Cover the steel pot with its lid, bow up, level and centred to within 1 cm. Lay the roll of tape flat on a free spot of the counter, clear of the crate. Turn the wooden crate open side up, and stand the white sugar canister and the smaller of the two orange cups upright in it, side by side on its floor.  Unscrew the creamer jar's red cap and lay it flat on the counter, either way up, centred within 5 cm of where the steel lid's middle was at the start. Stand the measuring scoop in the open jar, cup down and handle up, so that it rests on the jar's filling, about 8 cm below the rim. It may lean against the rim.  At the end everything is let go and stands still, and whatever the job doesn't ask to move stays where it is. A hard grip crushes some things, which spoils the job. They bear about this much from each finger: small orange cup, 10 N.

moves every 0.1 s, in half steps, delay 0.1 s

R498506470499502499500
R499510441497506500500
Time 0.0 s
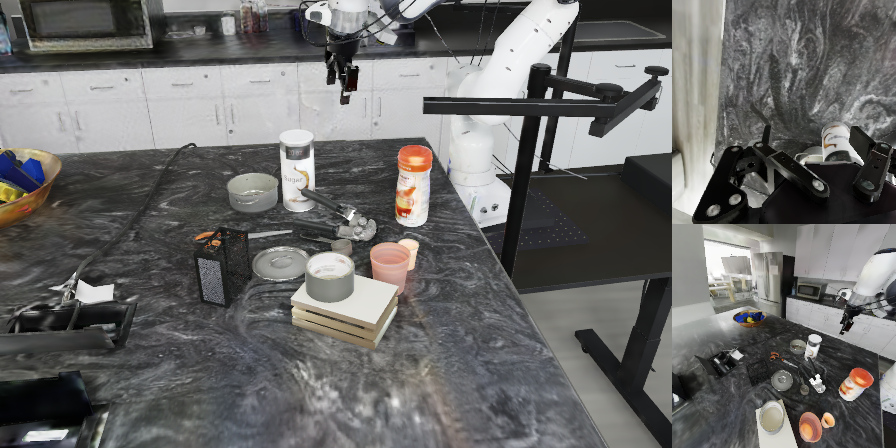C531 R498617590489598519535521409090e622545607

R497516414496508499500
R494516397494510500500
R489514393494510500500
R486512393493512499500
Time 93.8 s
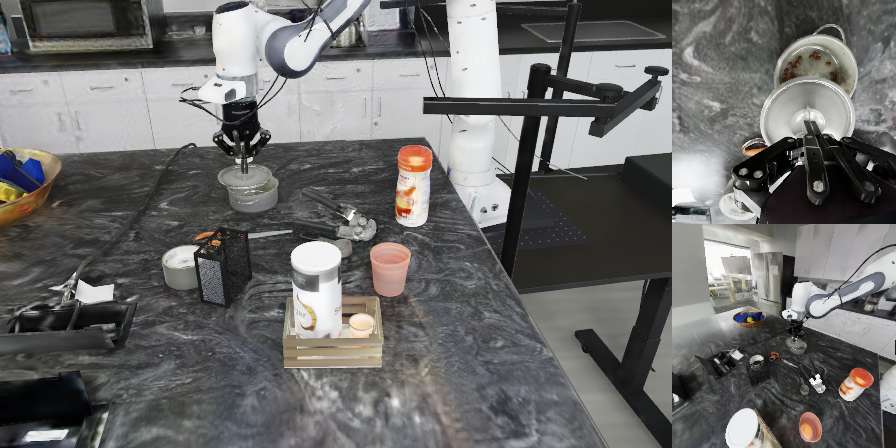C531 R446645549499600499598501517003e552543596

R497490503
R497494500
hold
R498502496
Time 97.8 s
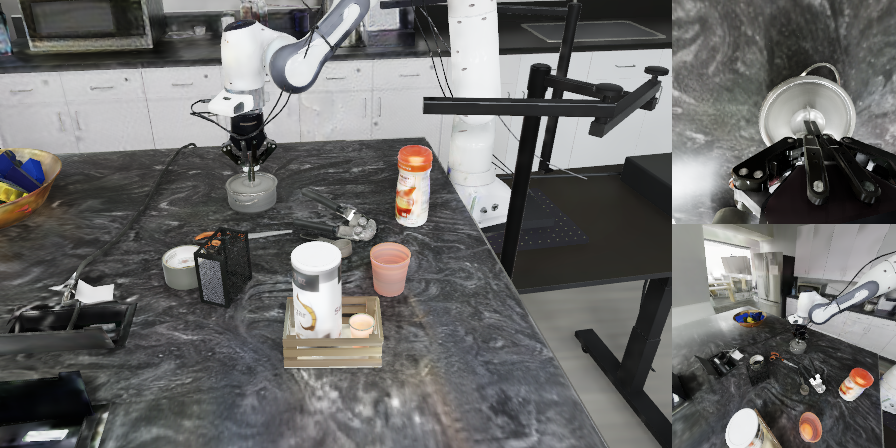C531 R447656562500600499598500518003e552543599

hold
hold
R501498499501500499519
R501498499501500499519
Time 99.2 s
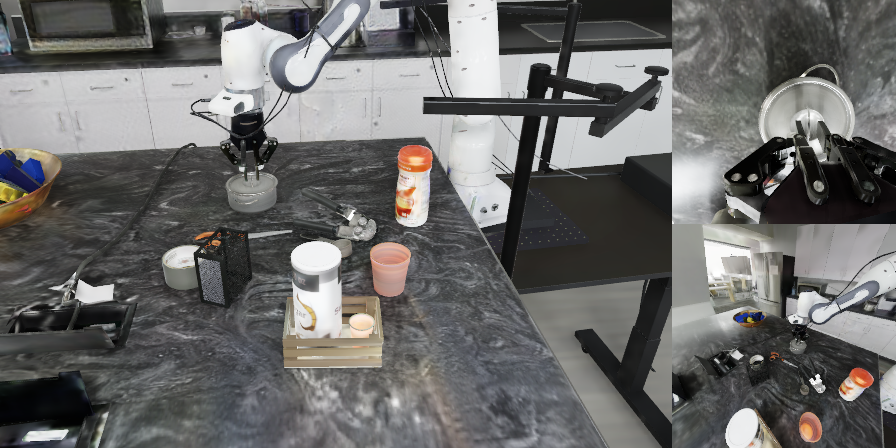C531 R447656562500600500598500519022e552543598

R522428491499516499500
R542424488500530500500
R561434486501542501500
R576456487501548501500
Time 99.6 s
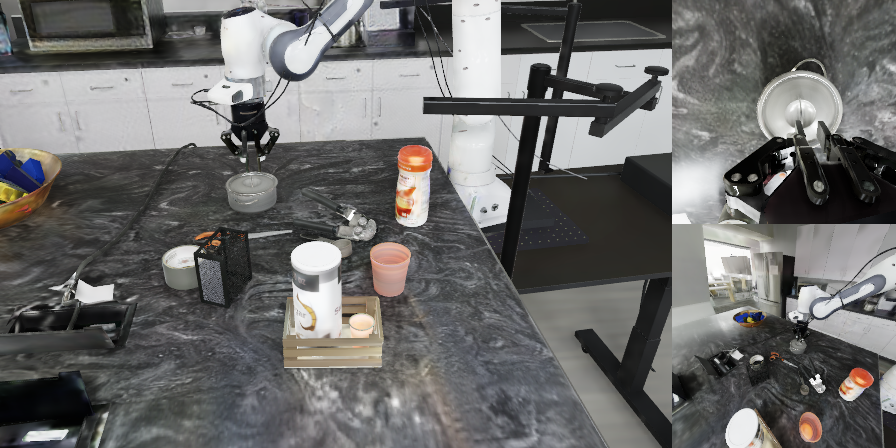C531 R450648561501600499600499509022e557541597

R587476490501552501500
R590486492501554501500
R592488494503554503500
R592486494503554503540
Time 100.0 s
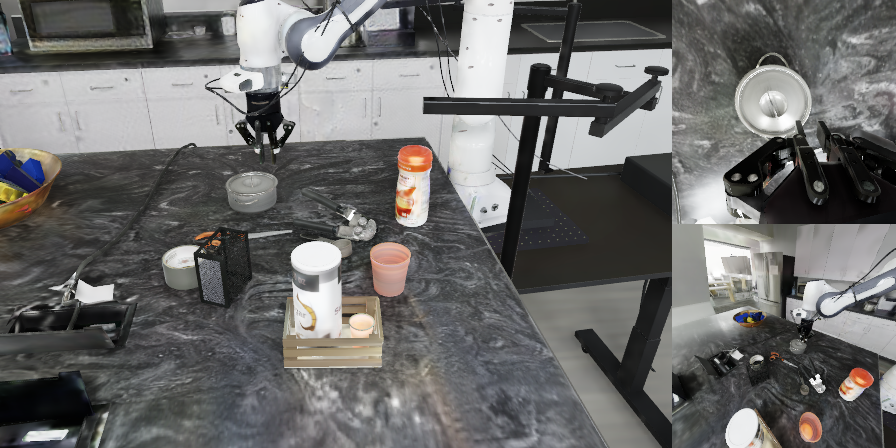C531 R460643558502600499599498484022e567538594

R592482494503554503540
R590480495503556503540
R589480497503556503540
R588482495502556504540
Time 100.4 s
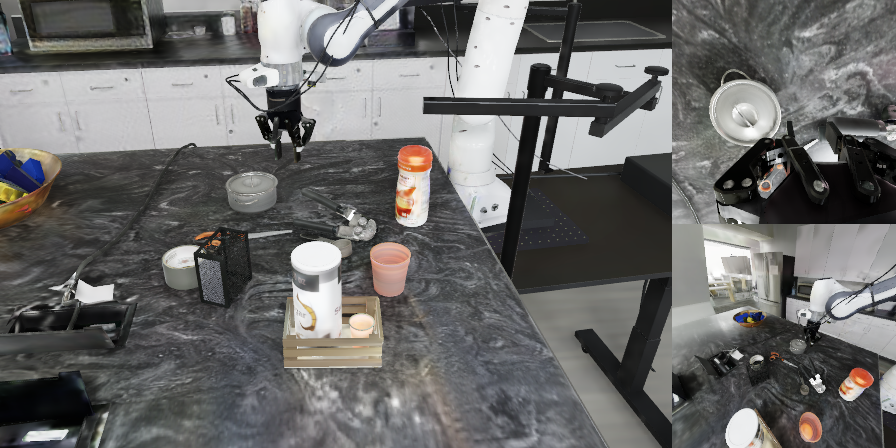C531 R472640555502600499591498458048e579537591

R588482495502556504538
R588482495502556504528
R588482495503556506519
R585480495503556506509
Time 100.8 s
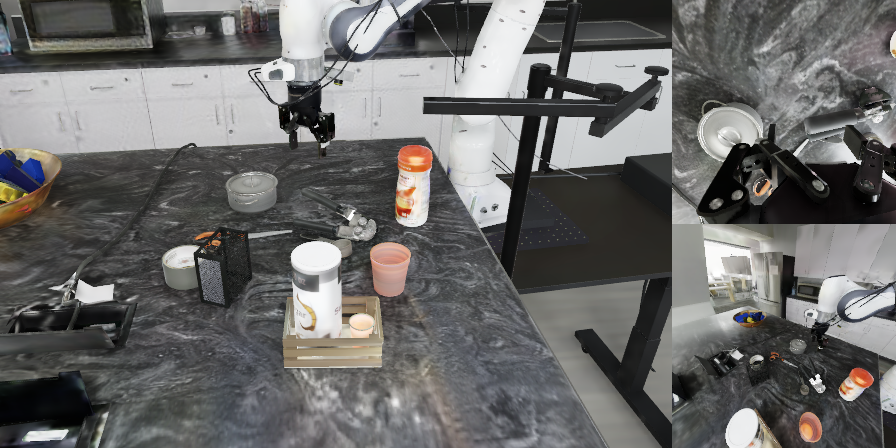C531 R483637553502600499575497434085e592537588

R585480495503556506500
R583480497502556504500
R583482497502556504500
R582482495502554504500
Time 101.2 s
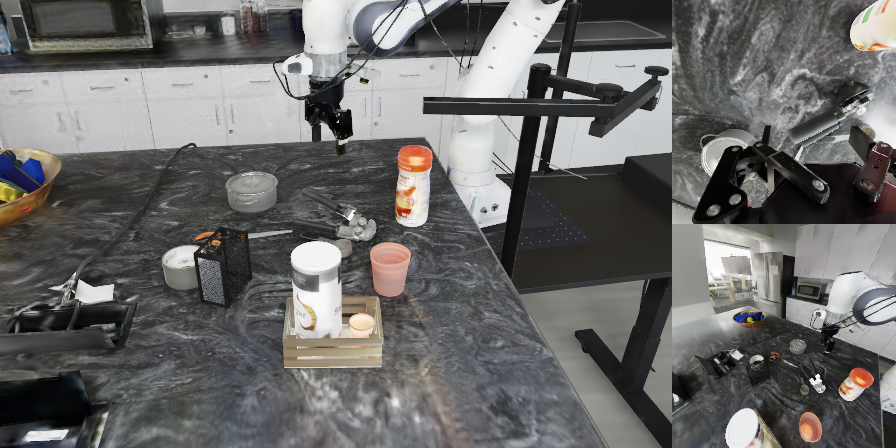C531 R495634550503600499554498416090e605540586

R582482495503554506500
R581482494503556506500
R579482495502556507500
R579482495502556507500
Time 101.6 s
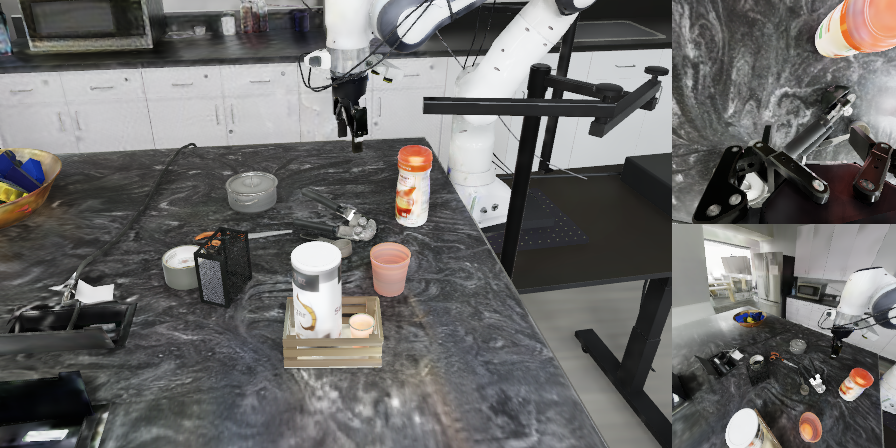C531 R507631548503600500529499404090e618545585

R578482497502556507500
R579482495500556506500
R578482494500556506500
R575482494500556506500
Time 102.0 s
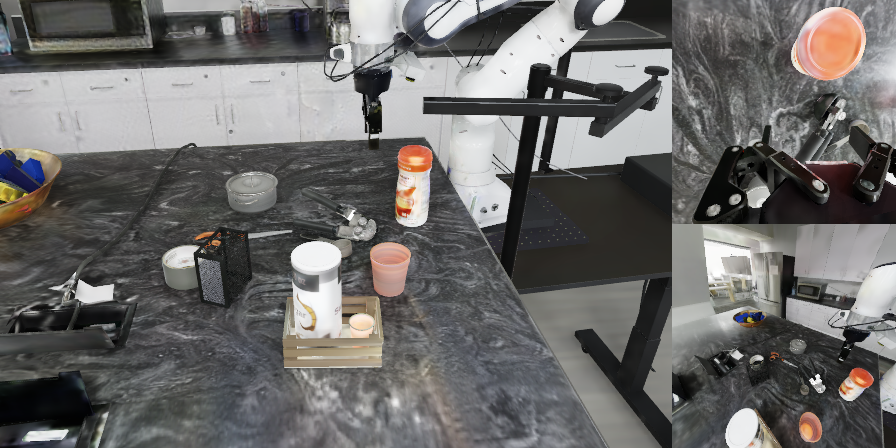C531 R519628546503600500502500400090e630552584

R573482493502556507500
R552488497499540507500
R547490498499536507500
R542492499499534507500
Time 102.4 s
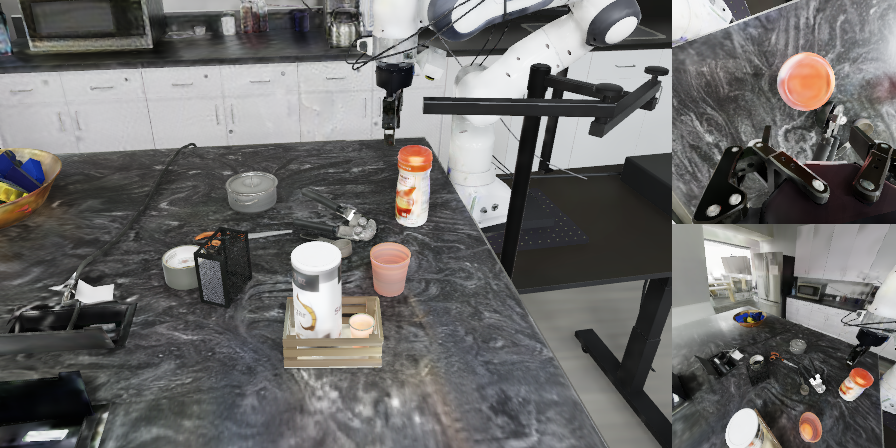C531 R529625544502600501477501403090e640560584

R541492498499534504500
R530496498499524504500
R527496498499522504500
R524498498497520503500
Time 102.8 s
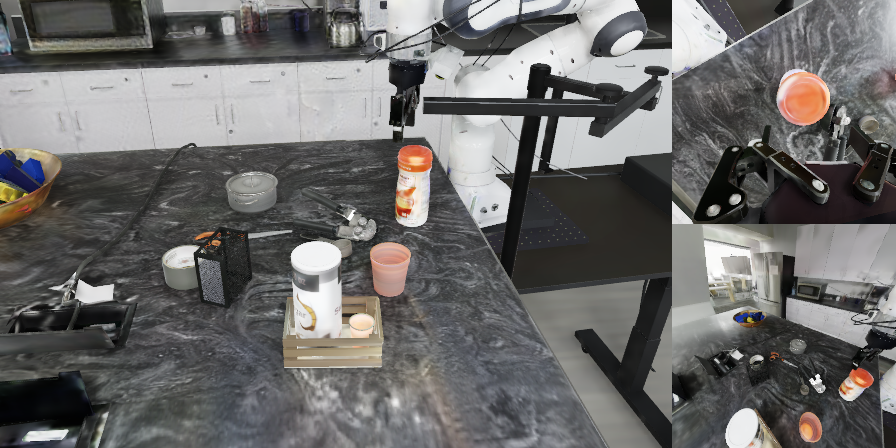C531 R535623543501600501464501407090e645565584

R523498497497518503500
R520498497497516503500
R520498497497516503500
R520498497497516503500
